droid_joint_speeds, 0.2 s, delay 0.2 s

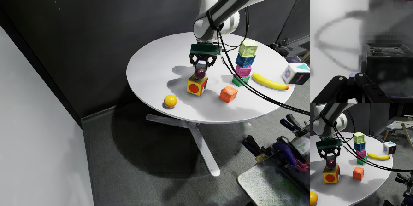R joints 6 51 -4 -86 5 137 44, 705 35 45, -1 1 -100, 69 72 0, 54. Camera 142 540 540, 66 -24 -71, -42 -90 -9

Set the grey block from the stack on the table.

[0.00, -0.01, 0.00, 0.00, 0.01, -0.01, -0.01, 0.84]
